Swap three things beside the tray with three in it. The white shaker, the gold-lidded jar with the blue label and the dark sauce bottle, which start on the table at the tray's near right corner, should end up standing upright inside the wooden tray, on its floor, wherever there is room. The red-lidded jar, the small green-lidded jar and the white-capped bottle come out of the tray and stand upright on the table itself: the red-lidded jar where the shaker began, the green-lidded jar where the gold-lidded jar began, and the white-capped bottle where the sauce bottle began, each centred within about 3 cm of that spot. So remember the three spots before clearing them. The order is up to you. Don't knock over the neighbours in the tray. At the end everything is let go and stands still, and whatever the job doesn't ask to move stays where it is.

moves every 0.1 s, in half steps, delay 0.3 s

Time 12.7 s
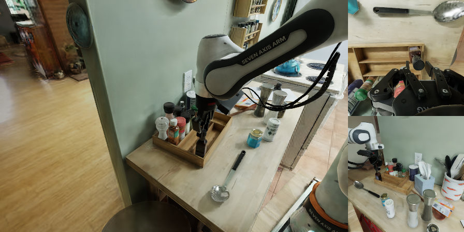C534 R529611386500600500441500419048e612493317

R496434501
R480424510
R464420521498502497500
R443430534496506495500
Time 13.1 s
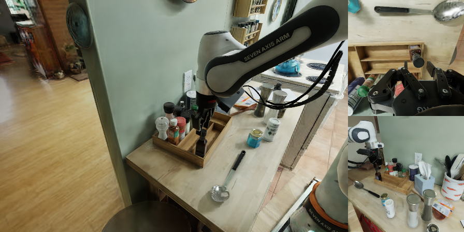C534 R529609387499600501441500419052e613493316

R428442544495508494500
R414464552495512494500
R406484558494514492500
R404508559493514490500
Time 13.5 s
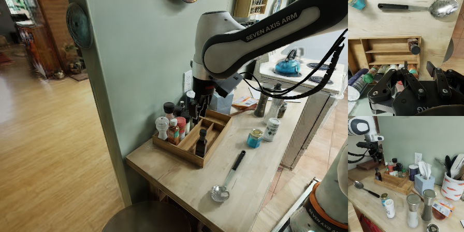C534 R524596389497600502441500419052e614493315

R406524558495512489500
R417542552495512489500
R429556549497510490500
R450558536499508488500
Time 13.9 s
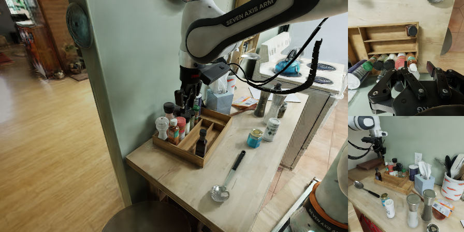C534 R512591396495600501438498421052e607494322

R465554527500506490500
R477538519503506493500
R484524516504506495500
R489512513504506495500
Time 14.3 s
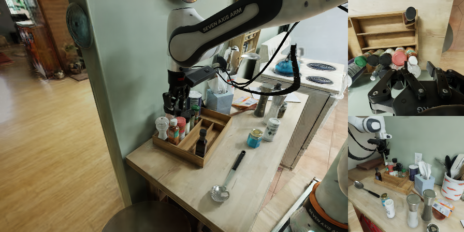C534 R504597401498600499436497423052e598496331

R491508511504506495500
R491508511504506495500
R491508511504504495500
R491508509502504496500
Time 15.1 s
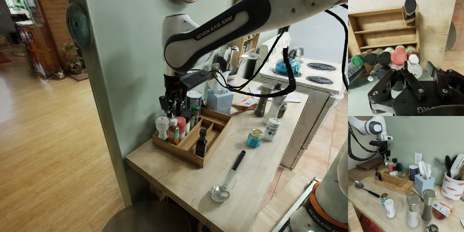C534 R502601403499600500435499424052e594497334

R504498499
R503496498
R505498496
R505498496
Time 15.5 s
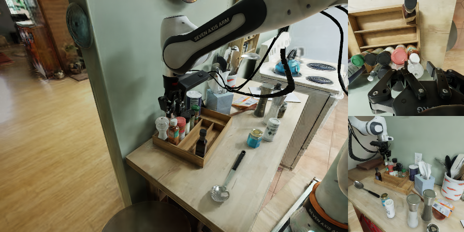C534 R501602404500600500434500425052e593498335

R505498496
R505498496
R505498496
R505498496
R503498498
R503498498
R503498498
R503498498
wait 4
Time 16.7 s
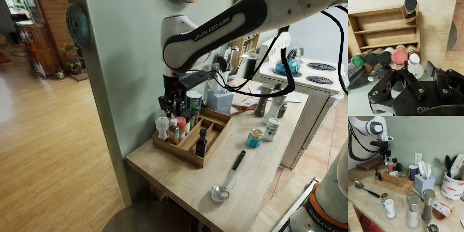C534 R501601404500600500434500425052e593498335

hold
R500516500
R500532500
R497546502
R492558506
R489558508
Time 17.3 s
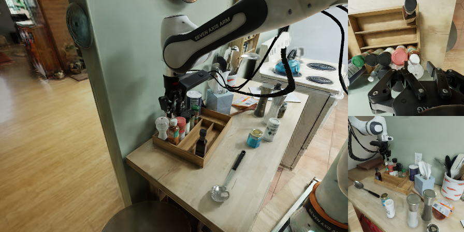C534 R502602403500600499434500425052e593498335

R485556511
R485544511
R485534511
R487522512504500502460
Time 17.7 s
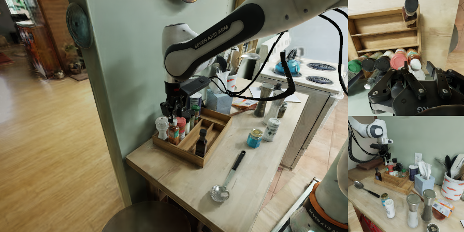C534 R503608402501600498434500425052e593498336

R487514512504500502460
R484510512504500502460
R484510512504500502461
R484510512504500502470
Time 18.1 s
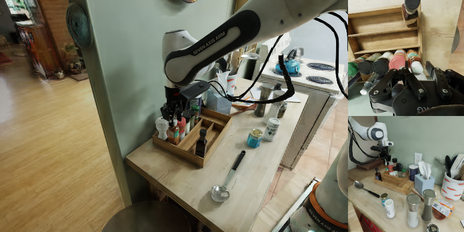C534 R503611402501600498434499425048e591499337

R485510511502500503470
R487496507501500502470
R490484503
R490452500
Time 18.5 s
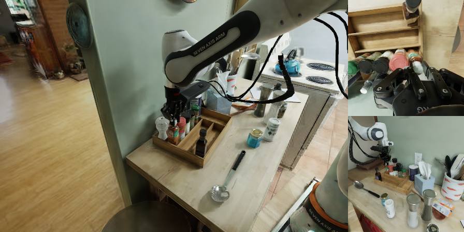C534 R503611403501600499435500424029e591499337

R490422500
R490408497
R492404496
R495424496
R495448496
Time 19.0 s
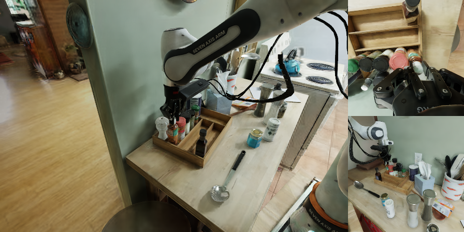C534 R502609403501600499435500424029e592499337

R496466495
R501480492
R503482490
R503482490
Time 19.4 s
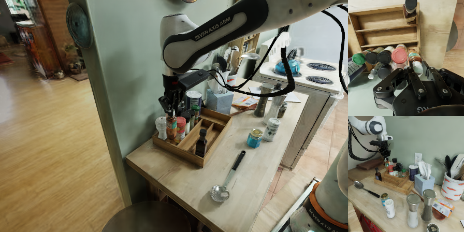C534 R501600404500600501435501424029e594497335

R501482492
R500486493
R500490493
R498496494
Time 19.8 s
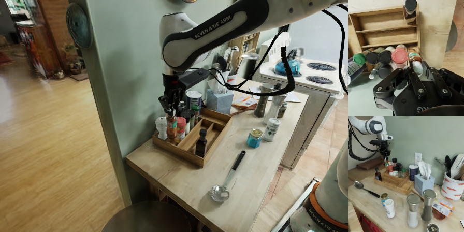C534 R501599403501600500435501424029e594497335

R499500496
hold
hold
hold
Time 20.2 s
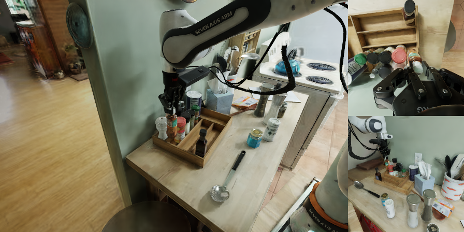C534 R501597403501600500435500424029e594497334

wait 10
R504494492
R508484484
R524462468
R538440453
R554428456501502502490
R568424464
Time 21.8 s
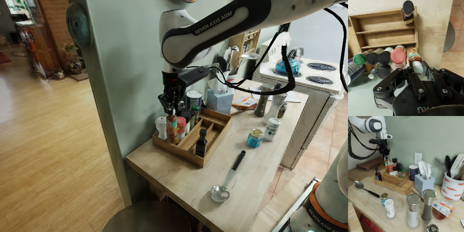C534 R501597402501600499435500424029e595497333

R585432488
R597444509503502500490
R616460535501502502490
R629474555
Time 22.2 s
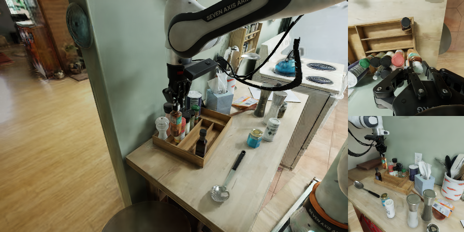C534 R505589397501600499434499425029e600495328

R645490571501500502490
R652500578501500502490
R656512580500502500490
R656520583
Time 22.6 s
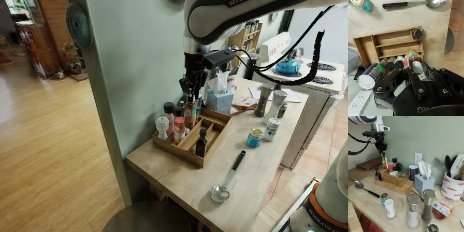C534 R523582402501600499431500428029e609493321

R653528582504500499490
R652534585506500498490
R652540585509500499490
R651544583509500499490
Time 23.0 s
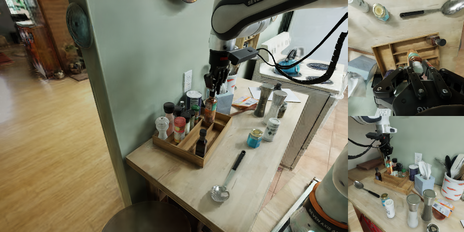C534 R543583413500600497428498430029e614493319

R651550583509498499490
R650554585508498497490
R647562589506498498490
R646568590505496496490
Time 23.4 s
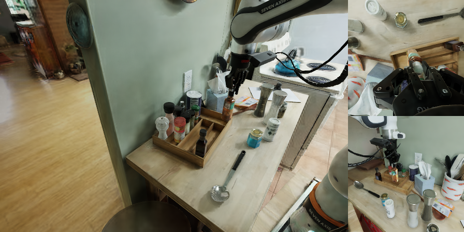C534 R569590425499600497425497434029e616493321

R634570586506496495490
R618568582505494494490
R590562571505494496490
R566554564505494496490
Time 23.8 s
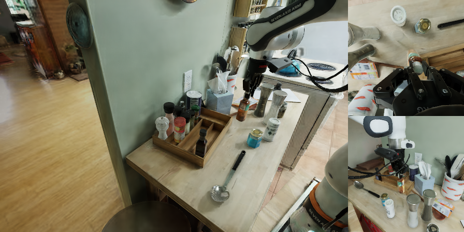C534 R588597434498600498423497436029e617493325

R537546552503494498490
R519540540503492498490
R509534533504492499490
R507526530504492499490
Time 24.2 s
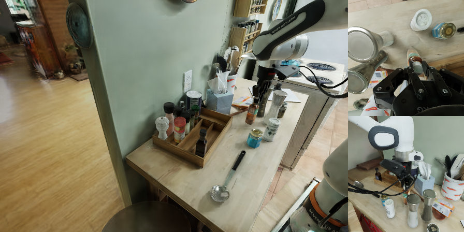C534 R605609442500600498423498437029e614495334

R507518527504494499490
R508512524504494499490
R502508520504494499490
R498502518504494499490
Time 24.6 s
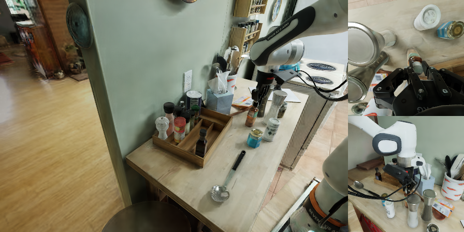C534 R606614444500600497423498436029e613495338

R498502518504494499490
R498502518504494499490
R498502518504494499490
R498502518504494499490
R499502516504494499490
R501502512
R503502508
R505502504
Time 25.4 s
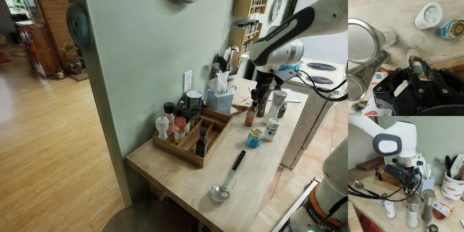C534 R605614445500600499424499435029e612495338

R504502502
hold
hold
hold
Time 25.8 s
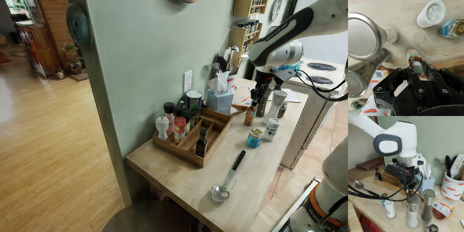C534 R605614446500600500425500434029e612496339

hold
R502502499500500500524
R502500499500500500524
R502500499500500500524
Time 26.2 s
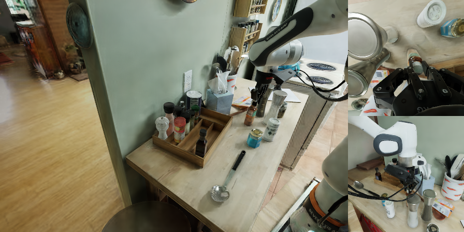C534 R605614446500600500425500434029e612496339

R500500500500500500517
R499486498500500500508
R497472500
R498456497
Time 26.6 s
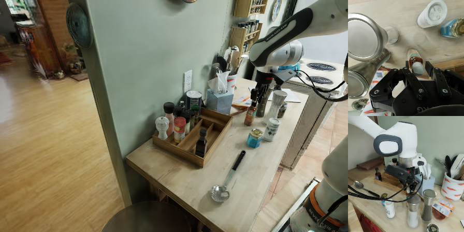C534 R606614446500600500425500434049e612496339

R498440494
R503432473497502500522
R507428455497502500522
R518434433497506500519
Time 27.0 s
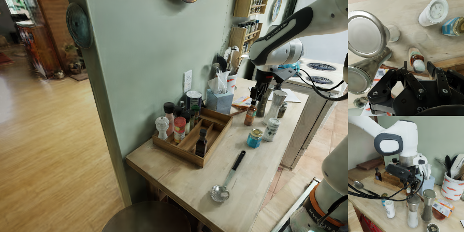C534 R606612448500600501425501434053e612496339

R525440418496508498510
R530458402498512497500
R533472392498514497500
R534492387498516497500
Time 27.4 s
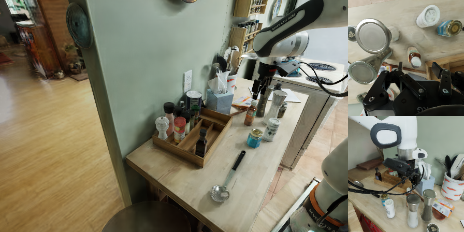C534 R606604446499600501425500434075e615495333

R536506383499518498500
R537522387499518498500
R536532393500516497500
R529542410500514497500
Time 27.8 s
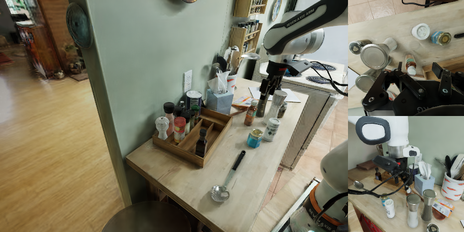C534 R611601437499600500422500437075e619493324

R523550426503510498500
R513548449503508498500
R507544465503506498500
R502528476503506498500
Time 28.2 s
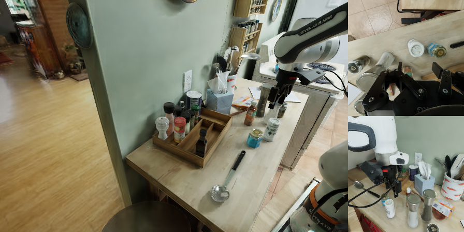C534 R617606423499600498418498443075e622494314

R503514483503504498500
R505506486502504496500
R506502488
R505500489
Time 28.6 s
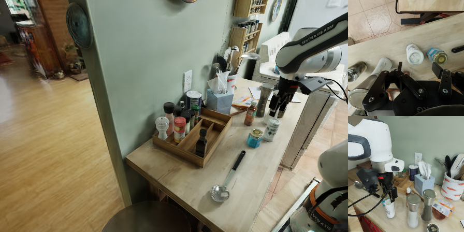C534 R618612419499600499417498444075e622494312

R503500488500506497500
R502500489
R500498490
R497498492
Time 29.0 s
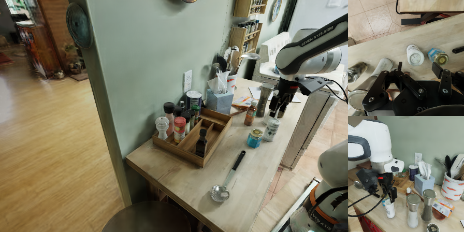C534 R618612419500600499417499444075e623494312

R495498496
R494498499
R496500501
hold
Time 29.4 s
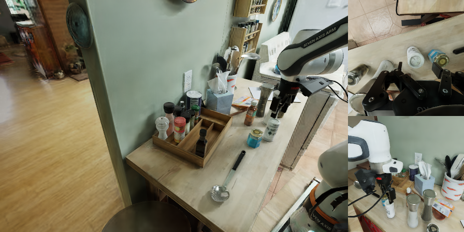C534 R619613418501600499416500446075e623494311

hold
hold
hold
R501512502
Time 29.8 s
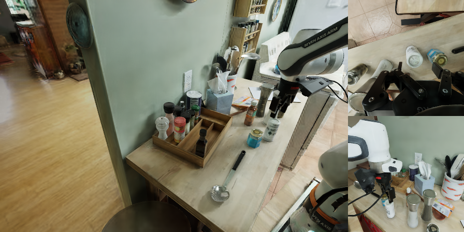C534 R618612417500600500416500446075e624494310

R501524504
R501542504
R502558506
R502560506
R501558504
R501546504
R499538506
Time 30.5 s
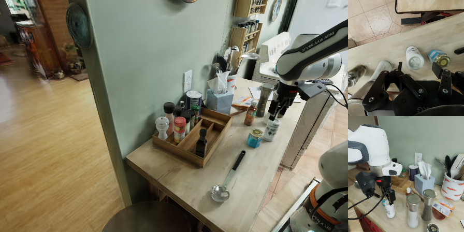C534 R618616417500600500416500446075e623494312

R499528506
R499520506
R499514506500498503460
R498510504500498503460
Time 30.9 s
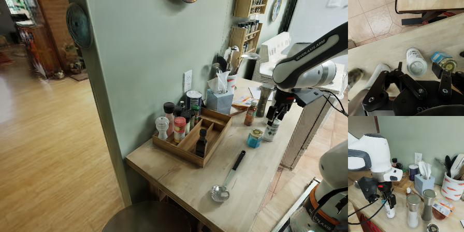C534 R618623417501600500416501446075e622494317

R498506504500498503460
R500506503500498503460
R500504503500498503460
R500504503500498503460
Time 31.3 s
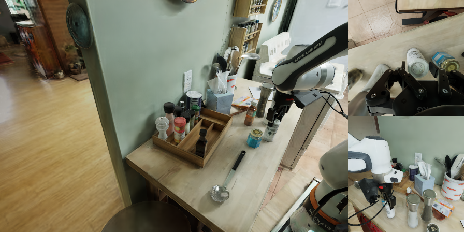C534 R618625418501600500416501446057e621494319

R500496503500498503460
R500486503500498503460
R500462503
R500438503
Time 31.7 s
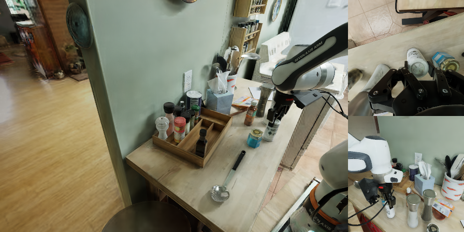C534 R618625418501600500416501446050e622494318

R498430501
R499428498
R499444496
R501462494
R501474494
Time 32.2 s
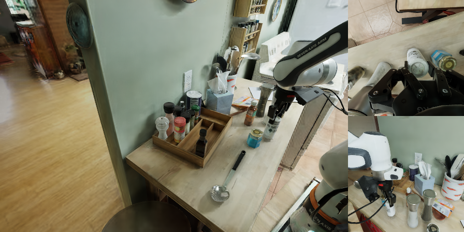C534 R618620419500600501416501446050e623494316

R502482496
R504484495
R502484496
R503484498
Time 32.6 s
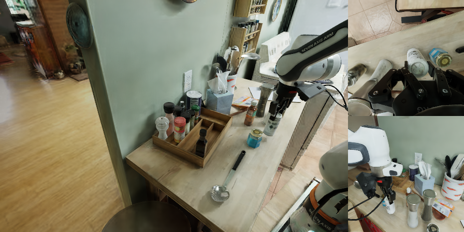C534 R618616419499600502416500446050e624494312

R504486499
R504492499
R504496499
hold
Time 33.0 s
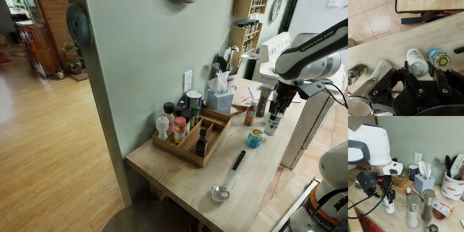C534 R618615418500600500416500446050e623494312

hold
hold
hold
hold
